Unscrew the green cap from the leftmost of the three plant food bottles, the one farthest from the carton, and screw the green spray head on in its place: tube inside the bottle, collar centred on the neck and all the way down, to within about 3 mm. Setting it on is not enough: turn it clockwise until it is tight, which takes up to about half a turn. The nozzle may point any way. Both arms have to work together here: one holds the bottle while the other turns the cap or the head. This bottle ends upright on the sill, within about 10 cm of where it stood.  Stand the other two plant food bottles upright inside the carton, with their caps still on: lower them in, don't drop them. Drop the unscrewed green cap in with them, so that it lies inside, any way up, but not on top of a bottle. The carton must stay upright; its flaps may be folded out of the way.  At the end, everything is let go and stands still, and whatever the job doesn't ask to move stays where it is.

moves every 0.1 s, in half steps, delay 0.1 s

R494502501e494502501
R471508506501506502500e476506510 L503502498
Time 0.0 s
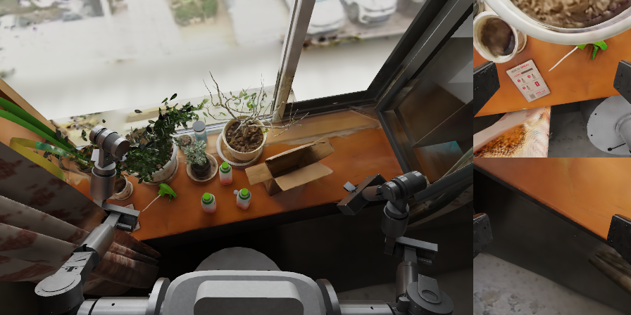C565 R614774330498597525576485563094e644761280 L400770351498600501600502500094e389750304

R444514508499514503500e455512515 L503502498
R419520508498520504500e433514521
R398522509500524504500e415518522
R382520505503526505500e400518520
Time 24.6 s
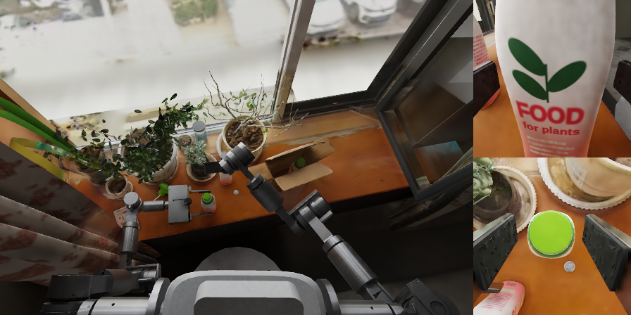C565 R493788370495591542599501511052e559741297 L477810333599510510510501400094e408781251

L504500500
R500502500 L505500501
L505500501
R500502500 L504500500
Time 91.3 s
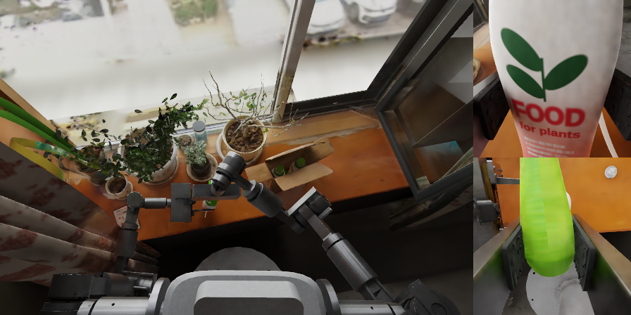C565 R482779329485598513599514507028e558739298 L480807332596526509505513401057e403782248

R501500502499506503490
R501500502499506503490
R503494501500506500490
R502484499500506500490
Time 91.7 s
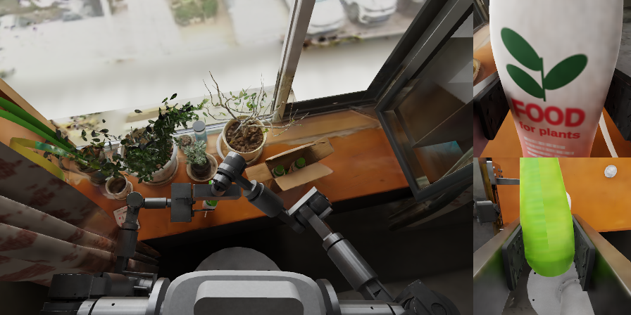C565 R482779328485598513599514506028e558739299 L480807332596525508505513401057e403782248

R502488499
hold
hold
hold
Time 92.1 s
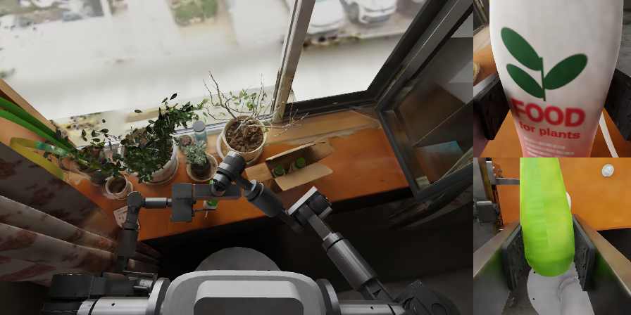C565 R482778328485598513599514506028e558738299 L481806332597525508505513401057e403782248

R499500498498504501532
R500500500498504501532
R500500500502494499522
hold
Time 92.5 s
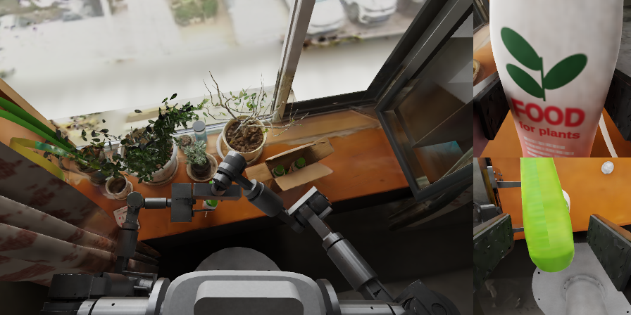C565 R482778328485598513599515501060e558738299 L480807332596526508505514401057e403782248

hold
hold
hold
hold
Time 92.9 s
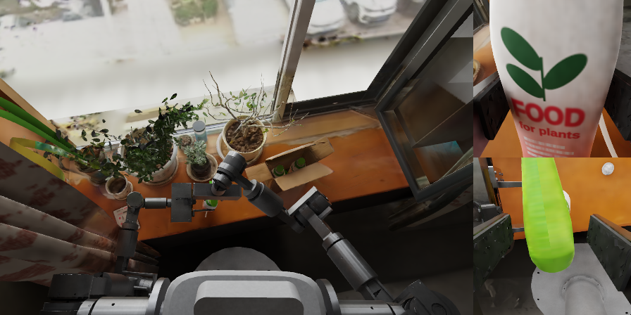C565 R482778328485598513599515502060e558738299 L480807332596525508505514401057e403782248

R502490499
R503480498
R502478496
R502480496
R502486499
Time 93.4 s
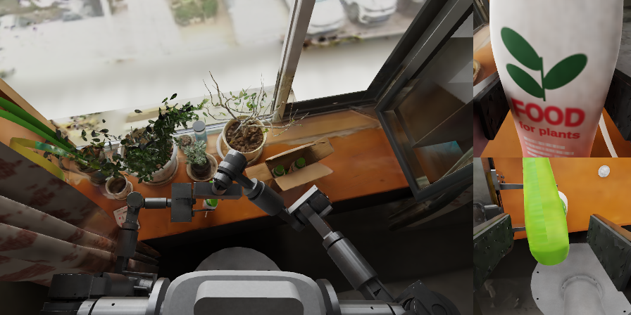C565 R483774328485598514599515502060e558737300 L480807332596525508505514401057e403782248

R502486499 L498504501498500497490
R503486498 L497506502496500493490
R503486498 L495506503493500492490
R501486497 L497506502494500494490
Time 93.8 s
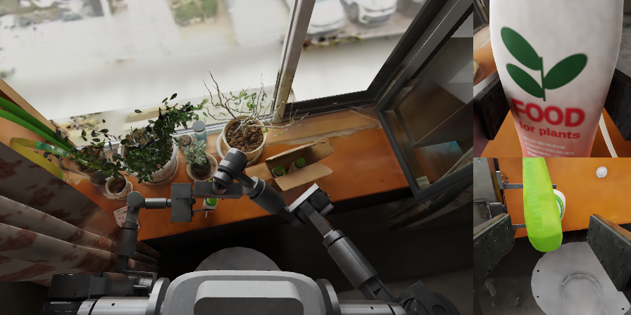C565 R484771328485598514599515502060e558735301 L480808332597522508506510401057e403782249

R501488497 L497504502496500493490
R502490499 L497504502497500495490
R502490499 L497504502497500495490
R502492499 L498504501497500495490
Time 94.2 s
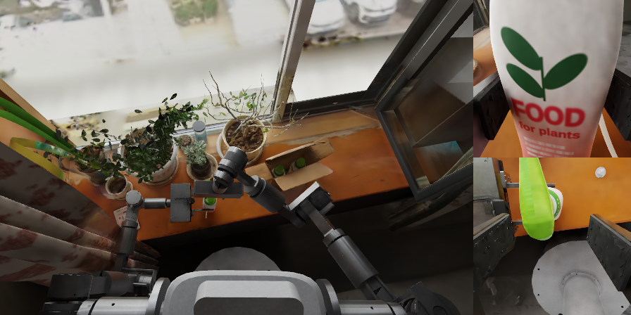C565 R484769328485598514599515502060e558733302 L479809333598518507506507400057e403782250

R502494499
L498504501496500498490
L498506501
L498504501498500497490
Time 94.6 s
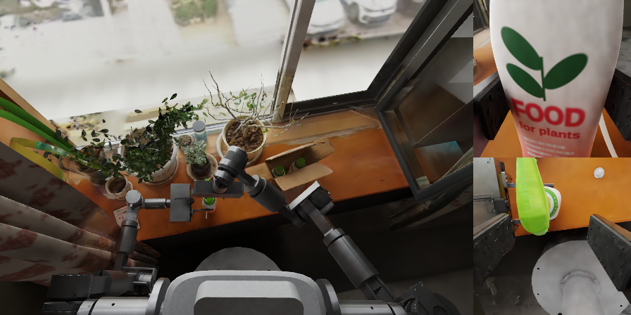C565 R484768328485598514599515502060e558733303 L479810333598516507506505400057e403781251

L497504499
L498504501499500498490
L498506501498500497490
L498504501
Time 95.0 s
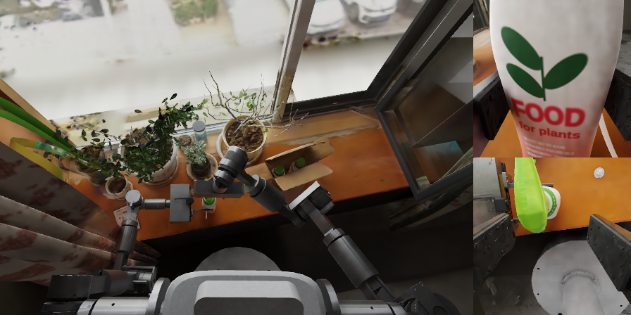C565 R484768328485598514599515502060e558733303 L479811333599514507506503400057e402781252

L498504501499500498490
L498504501498500497490
L500504500
L500504500497500499490
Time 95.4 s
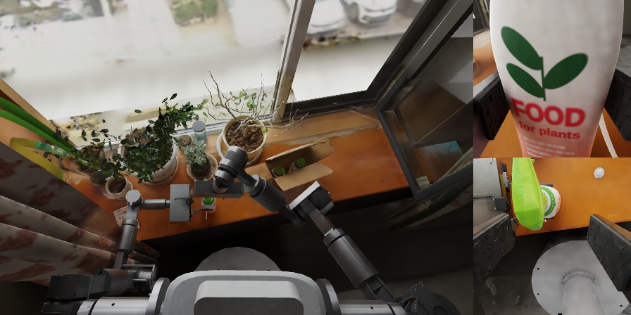C565 R484768328485598514599515502060e558733303 L479811333599512507506502400057e402781253

L497506499496500498490
L497506499
L500504500
L500502500
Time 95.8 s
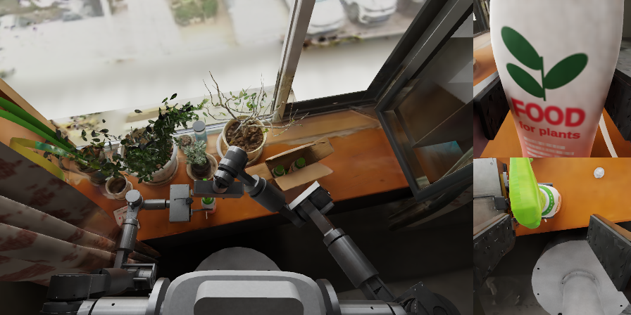C565 R484768328485598514599515502060e558733303 L478811333599510507506501400057e402781254

hold
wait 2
L500502500500500500523
L500502500500500500523
L500500500500500500516
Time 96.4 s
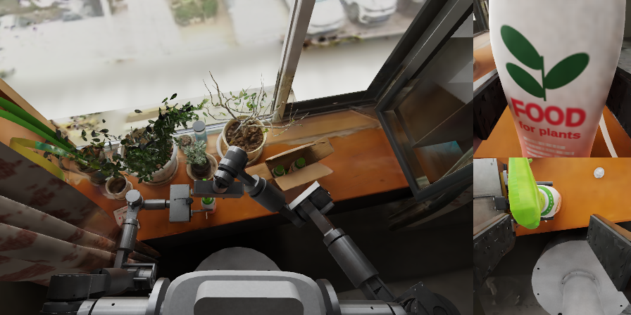C565 R484768328485598514599515502060e558733303 L478812333599510506506501400079e402781254

hold
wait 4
R535468507 L462468499
R569436515 L425436495
R581426519 L413428494
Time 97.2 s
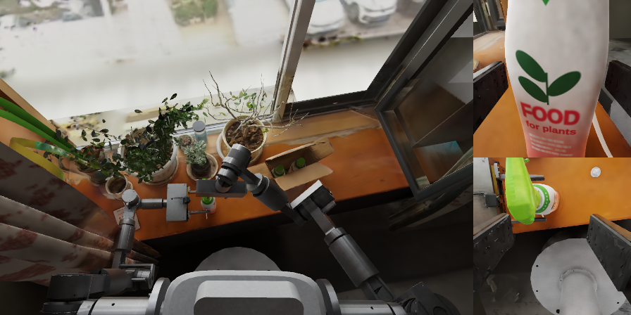C565 R491761329485598514599515502060e561731305 L471804333599510506506501400079e398780253

R582426521 L412428492
R546460515 L450462497
R512490505e499502498 L486492499
Re491506493
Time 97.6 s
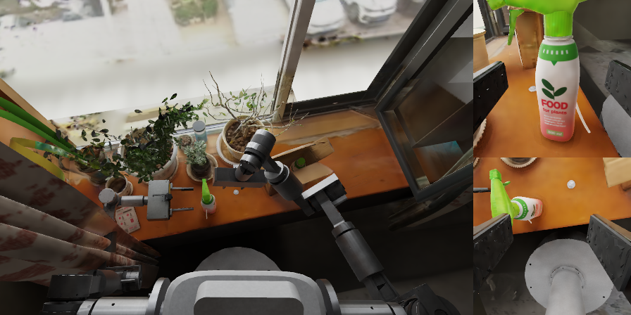C565 R502751332485598514599515502060e566728310 L459795333599510507507501400079e390780251

hold
hold
hold
hold
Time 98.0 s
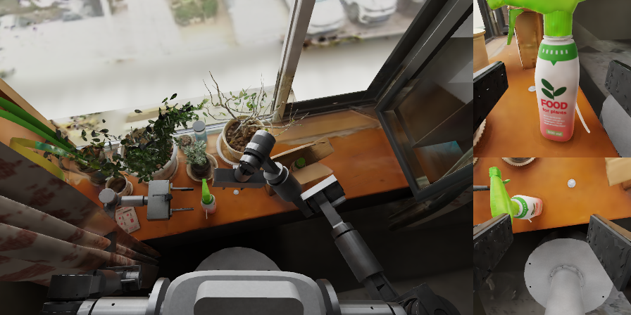C565 R502751332485598514599515502060e565729309 L459795333599510507507501400079e390780251

hold
hold
hold
hold
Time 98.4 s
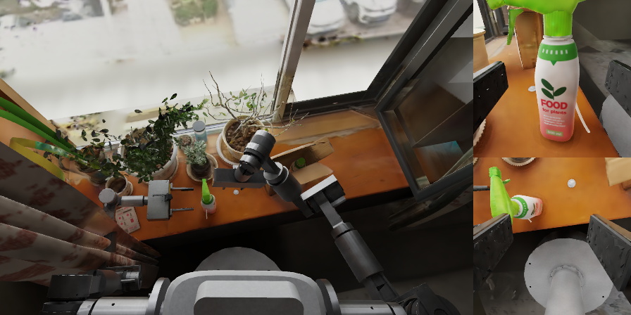C565 R502751332485598514599515502060e565729309 L459795333599510507507501400079e390780251

hold
hold
hold
hold
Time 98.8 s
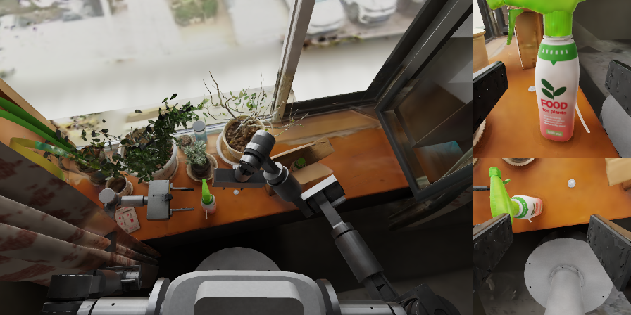C565 R502751332485598514599515502060e565729309 L459795333599510507507501400079e390780251

hold
hold
hold
hold
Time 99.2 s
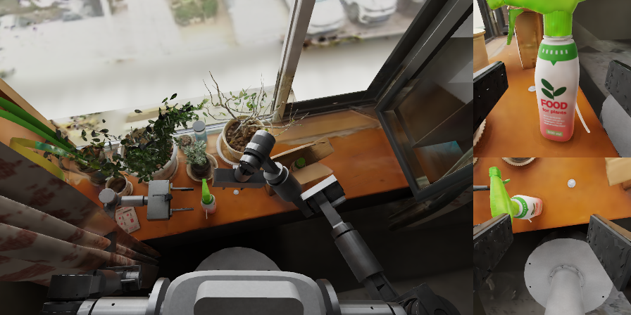C565 R502751332485598514599515502060e565729309 L459795333599510507507501400079e390780251

done
